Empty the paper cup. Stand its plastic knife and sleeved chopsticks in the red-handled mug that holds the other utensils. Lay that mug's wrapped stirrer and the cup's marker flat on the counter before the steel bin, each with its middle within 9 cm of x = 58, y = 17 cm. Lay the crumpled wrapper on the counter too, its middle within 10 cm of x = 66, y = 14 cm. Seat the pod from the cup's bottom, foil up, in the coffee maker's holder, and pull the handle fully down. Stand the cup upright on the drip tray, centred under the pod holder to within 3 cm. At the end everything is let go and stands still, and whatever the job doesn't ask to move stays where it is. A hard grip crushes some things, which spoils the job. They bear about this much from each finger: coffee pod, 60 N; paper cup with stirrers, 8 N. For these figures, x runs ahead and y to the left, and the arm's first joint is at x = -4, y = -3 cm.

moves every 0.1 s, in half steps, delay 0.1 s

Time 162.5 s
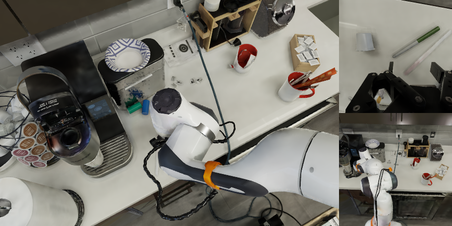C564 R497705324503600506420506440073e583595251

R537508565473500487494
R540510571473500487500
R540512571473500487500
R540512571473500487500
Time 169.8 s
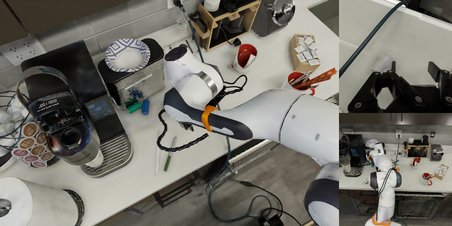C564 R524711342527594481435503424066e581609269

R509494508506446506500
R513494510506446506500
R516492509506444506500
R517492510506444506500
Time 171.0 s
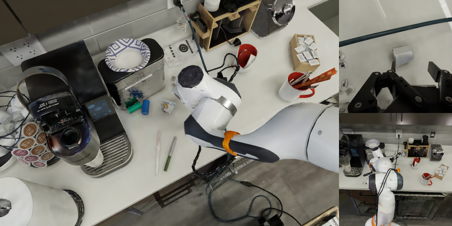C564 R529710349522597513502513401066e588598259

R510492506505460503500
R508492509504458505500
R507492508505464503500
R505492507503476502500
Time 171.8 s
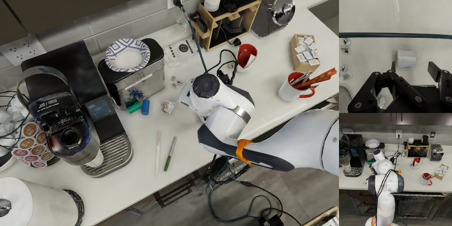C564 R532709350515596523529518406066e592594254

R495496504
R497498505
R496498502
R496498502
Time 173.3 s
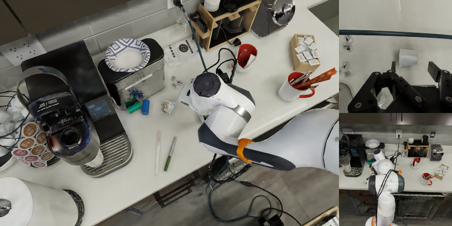C564 R531708351514596523531518407066e593594254

R505556515
R506550517
R505542519
R502530517
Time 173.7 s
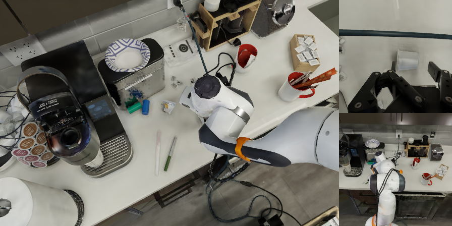C564 R532716351513597521531516406066e592596258

R502526517
R500522516
R501524514
R503526515
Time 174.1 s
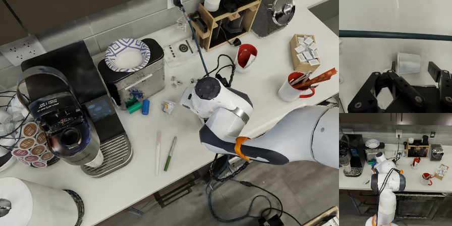C564 R533719352513597521532516406066e592598260

R503526515
R501522514
R499516513
R498510512
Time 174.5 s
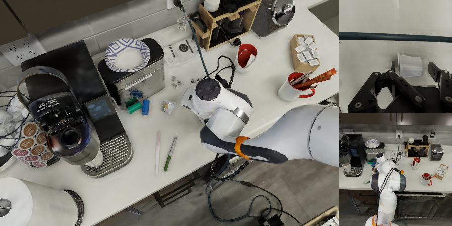C564 R533722353513597520532515406066e592599261

R499508511
R499506511
R498506508
R498506503
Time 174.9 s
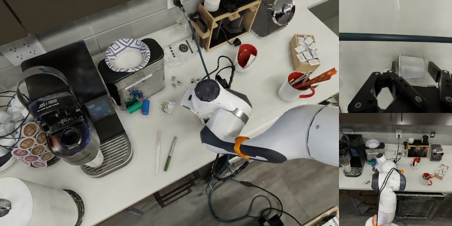C564 R533722354513597522531516406066e592599262

R499504502
hold
hold
hold
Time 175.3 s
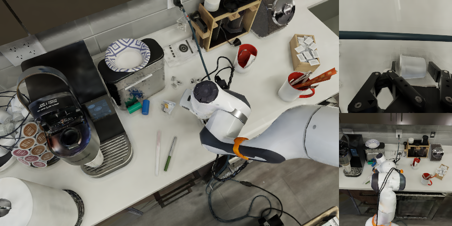C564 R533723354514596523531517407066e591600262

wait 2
R500498500498500499460
R500498500498500499460
R501498498498500499460
R501500498498500499460
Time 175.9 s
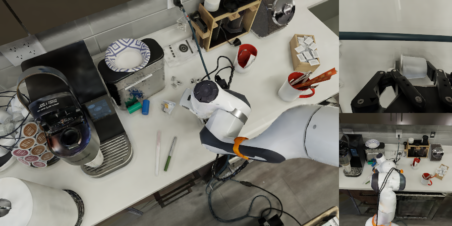C564 R533723354514596523531518407049e591600262

R502500497498500499460
R502502497498500499460
R502502497498500499460
R502502497498500499460
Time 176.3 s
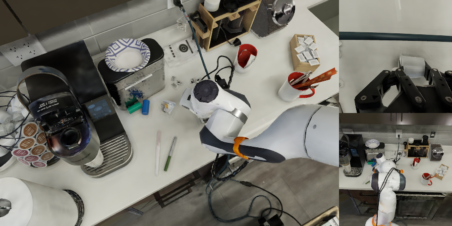C564 R533723355514596523531518407040e591600262

R502502497
R502502497
R502502497
R500502496
R497490494
R496480491
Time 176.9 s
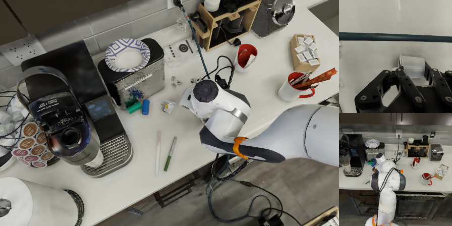C564 R533723355514596523531517406040e591600262

R489478466500492500490
R483478444499486502490
R481480420499480502490
R486480411502478501490
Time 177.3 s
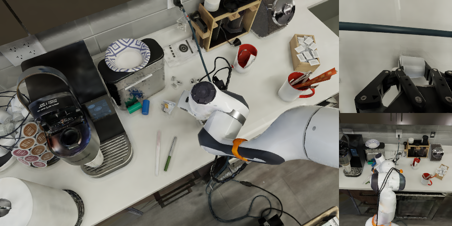C564 R531722351514596522534516407040e591599261

R493480424502482501490
R497480434502484504490
R500482444504486505490
R499482449504486505490
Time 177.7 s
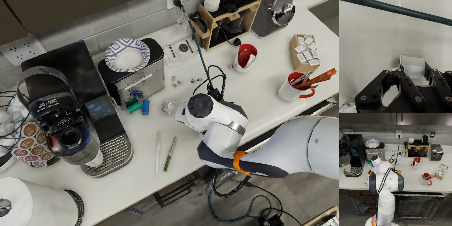C564 R528722342514597522542514410040e591596256

R499482453504488505490
R500482461504490505490
R500486468504492505490
R499490474504494505490
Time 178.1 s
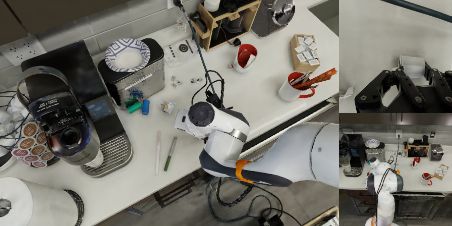C564 R528722337513597523546514412040e591594254

R499492478503494506490
R498496483504496505490
R497502485504496505490
R499502486504496505490
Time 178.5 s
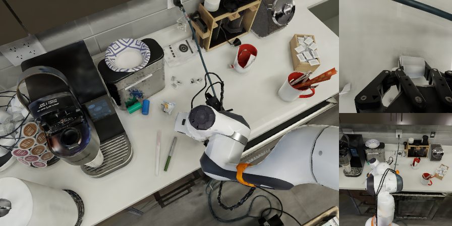C564 R527723335512597523547515413040e591593252

R500500488504496505490
R501500489504498505490
R501500489
R501500489
R501500489
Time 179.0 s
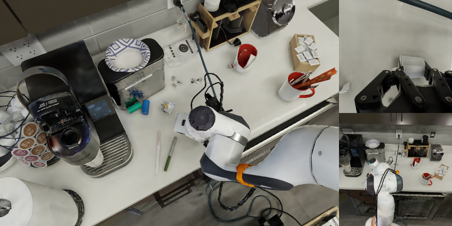C564 R527723334512597523548515413040e591593252

R503500490
R507500492
R506500497
R506500497
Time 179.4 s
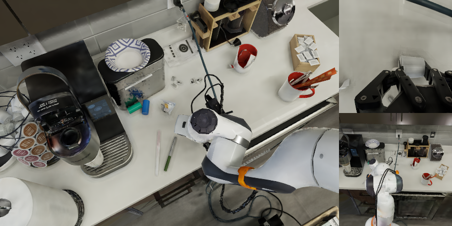C564 R526723333509597524549517414040e591593251

R505500499
R504500500
R504500500
R503500502
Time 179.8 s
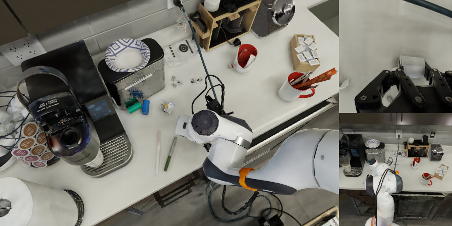C564 R527723333509596525548517414040e592592251

hold
hold
hold
R503500502498500499526
R502500501498500499526
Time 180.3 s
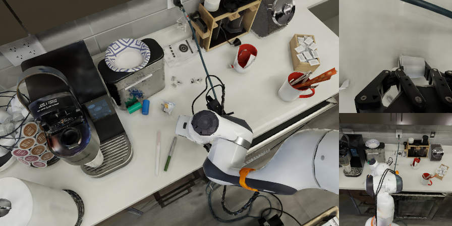C564 R527723333509596525548517414040e592592251

R502500501498500499526
R498498503500498500519
R494494506500498500511
R492494507
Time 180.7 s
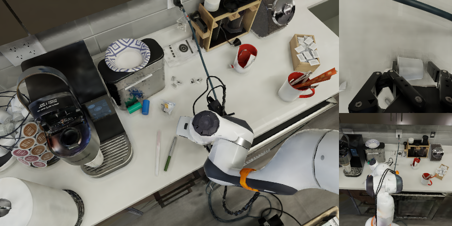C564 R528724332510597524548517414065e592592251

R492494507
R493494505
R493494505
R496496502
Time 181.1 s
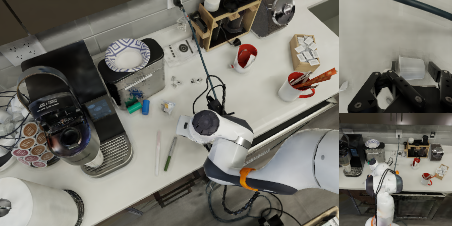C564 R528723333510596524548517414066e592592251

hold
hold
R499502497
R498478492
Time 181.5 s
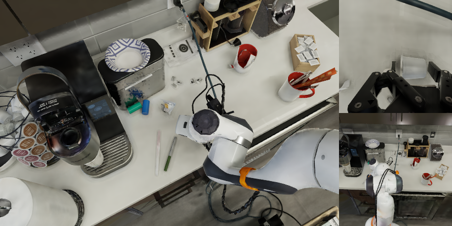C564 R527722333509596525549517414066e592592251

R495452485
R495436485498506499500
R495428488500510500500
R501442494498524499500
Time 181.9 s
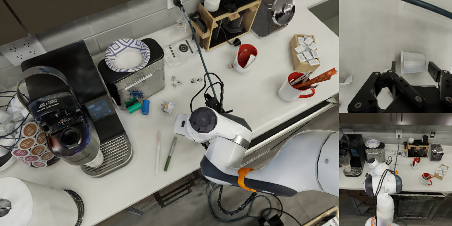C564 R525718332510597524548516414066e592591249

R504460498495536497500
R504478500493546496500
R498488503493552496500
R492496507492554498500
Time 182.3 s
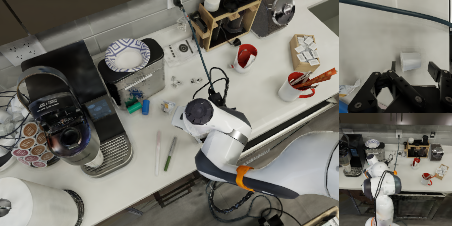C564 R526711332515597521538514409066e592590246

R487502511492554498500
R487506515492556498500
R487508518492556498500
R487508518492556498500
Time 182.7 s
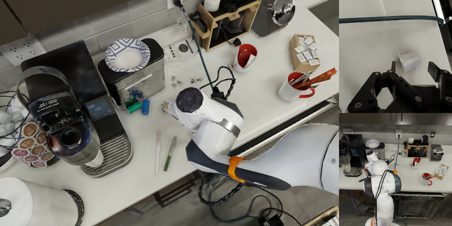C564 R526709333522597513512511401066e590592249

R485508519492556498500
R485508519492558498500
R485506519490558497500
R485506519490558497500
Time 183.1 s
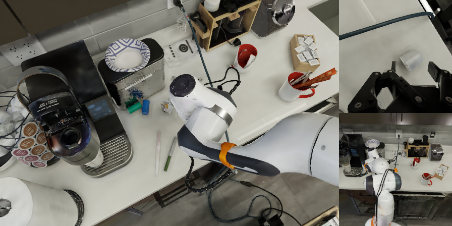C564 R526708334525597503486507401066e588596255

R486506520491556495500
R485506519493556496500
R485506519493556496500
R485506519493556496500
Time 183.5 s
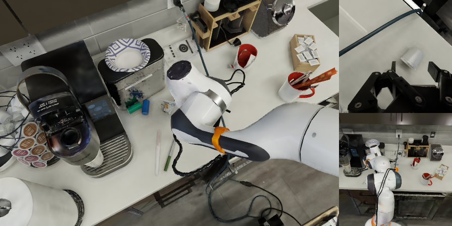C564 R525708336527596492462503408066e585600260

R486506520491558495500
R485506522492558493500
R485506522492558493500
R484506521492556493500
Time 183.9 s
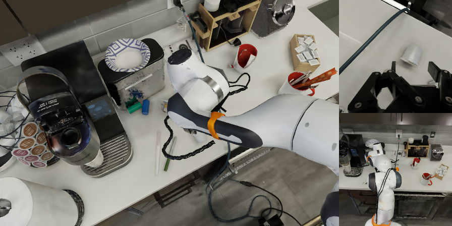C564 R525707338525595483442501419066e583604264

R484506521492556493500
R484506521492556493500
R484506521492556493500
R486506517494542494500
